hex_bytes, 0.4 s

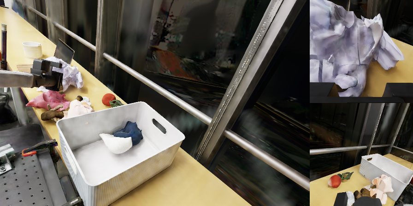R -444 511 854, 6 40 91, 100 -1 -7, 25. Camera 560, 11 49 87, 97 -22 0

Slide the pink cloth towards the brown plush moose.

80180C800800800800A94
